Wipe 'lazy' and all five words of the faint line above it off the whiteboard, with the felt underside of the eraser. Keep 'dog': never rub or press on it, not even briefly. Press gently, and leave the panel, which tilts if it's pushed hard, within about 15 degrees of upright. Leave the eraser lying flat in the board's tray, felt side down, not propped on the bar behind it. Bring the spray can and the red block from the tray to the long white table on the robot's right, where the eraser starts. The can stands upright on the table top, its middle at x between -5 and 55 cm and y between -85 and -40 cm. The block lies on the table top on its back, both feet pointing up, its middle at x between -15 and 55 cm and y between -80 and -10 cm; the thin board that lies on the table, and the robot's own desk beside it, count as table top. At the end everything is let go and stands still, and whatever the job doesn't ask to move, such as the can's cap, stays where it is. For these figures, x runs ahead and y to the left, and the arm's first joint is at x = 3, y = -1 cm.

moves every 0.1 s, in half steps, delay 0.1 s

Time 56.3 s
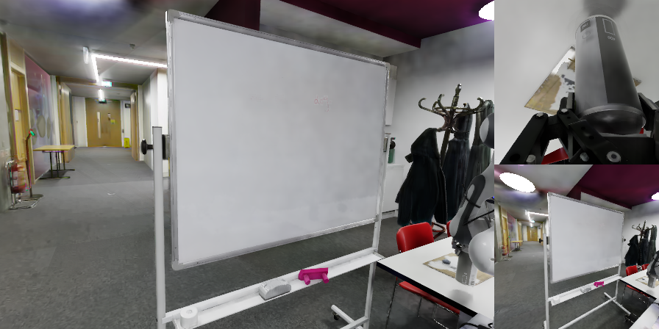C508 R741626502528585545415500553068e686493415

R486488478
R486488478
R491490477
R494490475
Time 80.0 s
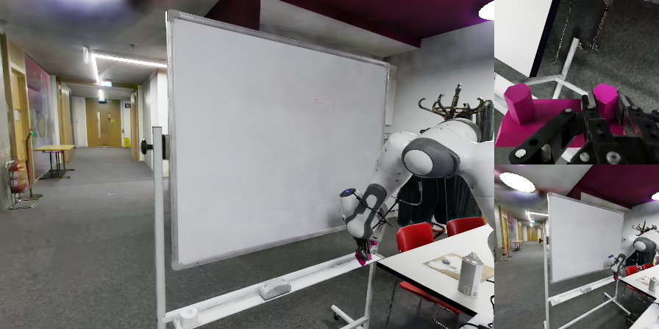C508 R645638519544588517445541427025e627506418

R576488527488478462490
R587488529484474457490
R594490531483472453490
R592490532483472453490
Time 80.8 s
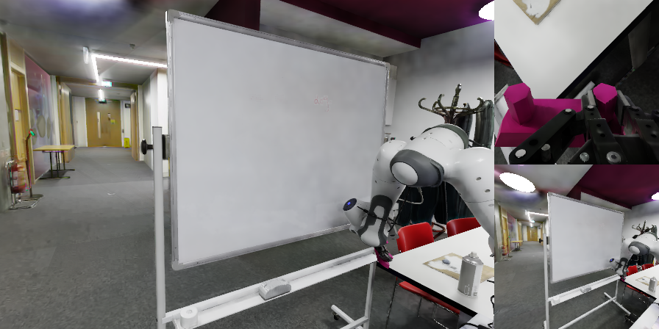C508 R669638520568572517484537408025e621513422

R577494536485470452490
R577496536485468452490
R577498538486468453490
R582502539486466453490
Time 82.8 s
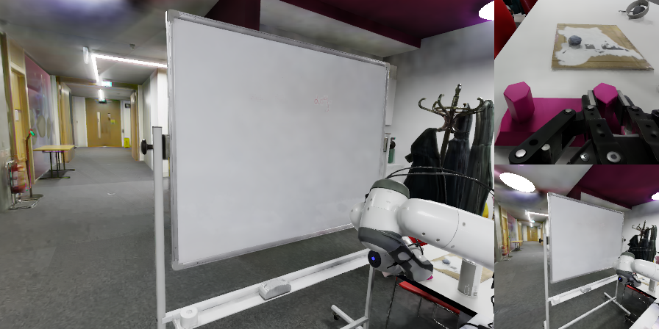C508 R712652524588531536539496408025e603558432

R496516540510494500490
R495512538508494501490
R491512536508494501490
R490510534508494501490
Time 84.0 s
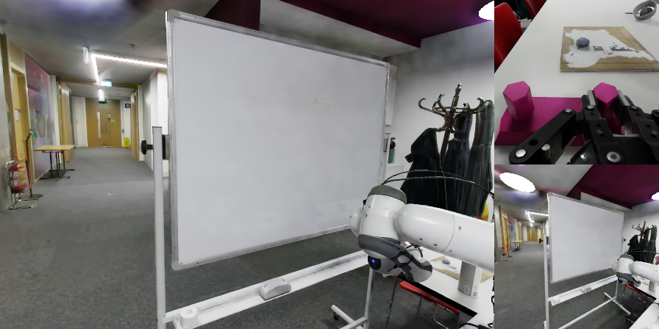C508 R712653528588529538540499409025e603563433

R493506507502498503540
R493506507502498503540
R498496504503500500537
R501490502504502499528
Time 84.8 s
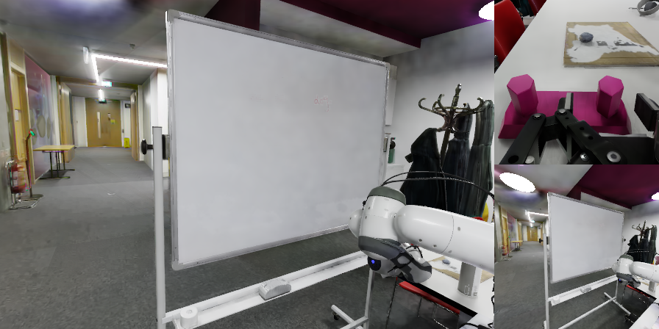C508 R711655529587530540542500409070e603564434

R500492497
R500494497
R499496496
R499496496
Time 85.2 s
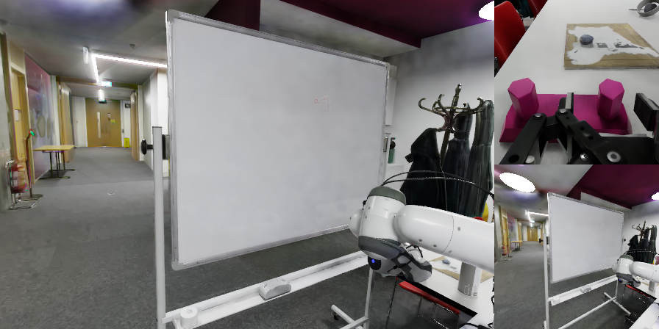C508 R711654529587530540541500409070e603564434

R498496497
R484458492
R470418485
R460382479
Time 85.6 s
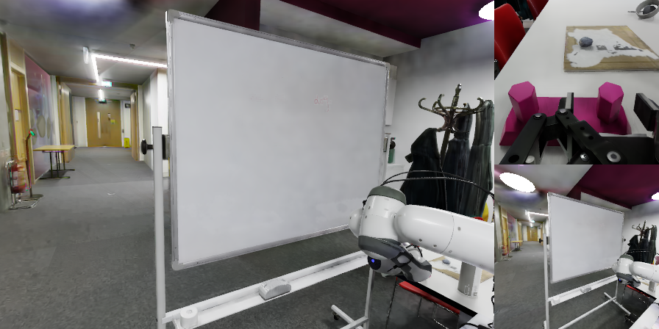C508 R711651530587528540541501409070e602561432

R453364469
R453362462495502504500
R455366458494502505500
R468410462492502506500
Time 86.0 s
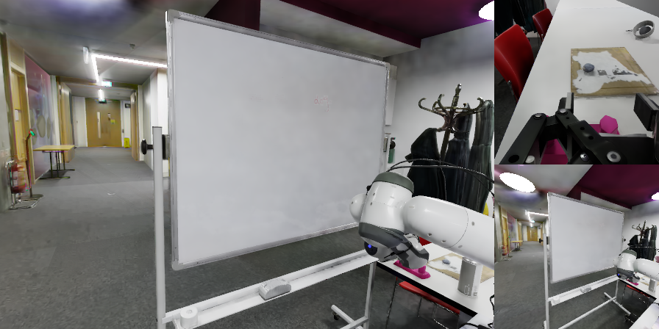C508 R706632529588526540541503409070e600550425

R478454469492500506500
R489488478491500504500
R496500488492498503500
R496498495494498499500
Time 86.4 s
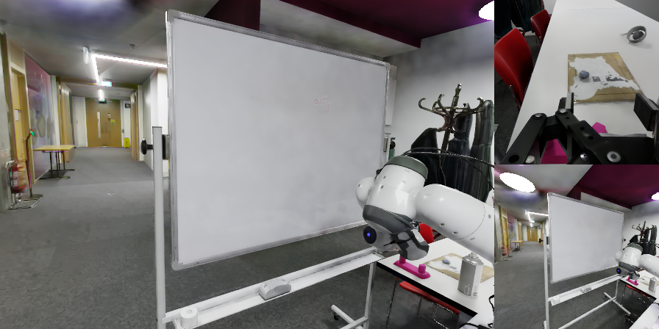C508 R703624525588529539540502408070e601539419

R496498498
R494498499
R493498500
R494498499
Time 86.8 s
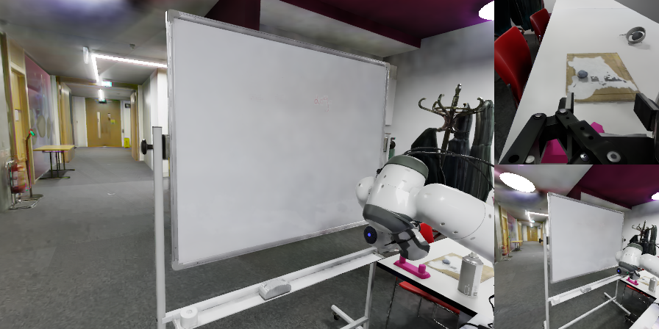C508 R703624525588529539540500409070e602538419

R497498500
hold
hold
hold
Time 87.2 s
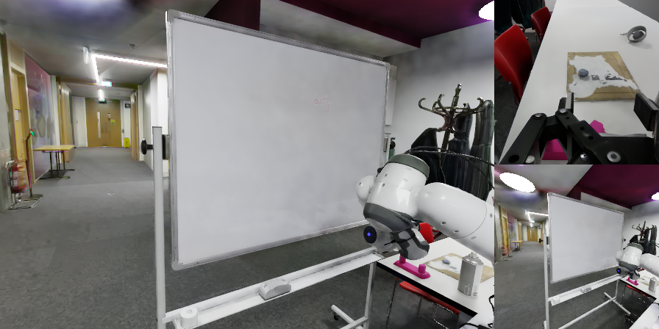C508 R702624525587529539541500409070e602538419

hold
hold
hold
hold
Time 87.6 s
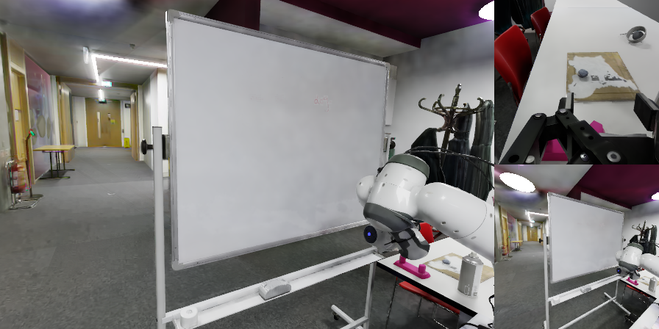C508 R702624525587529539541500409070e602537419

hold
hold
hold
hold
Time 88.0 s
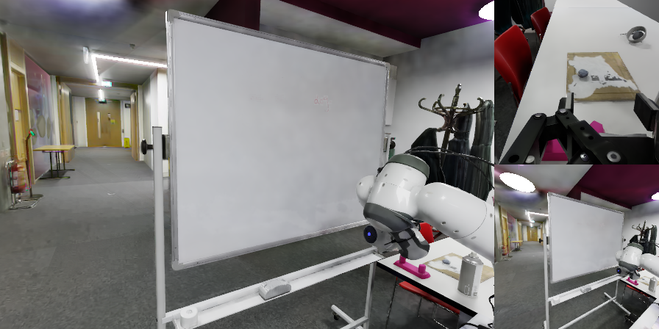C508 R702624525587529539541500409070e602537419

hold
hold
hold
hold
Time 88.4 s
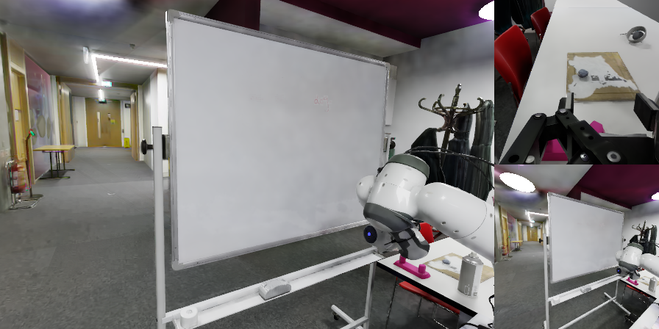C508 R702624525587529539541500409070e602537419

done
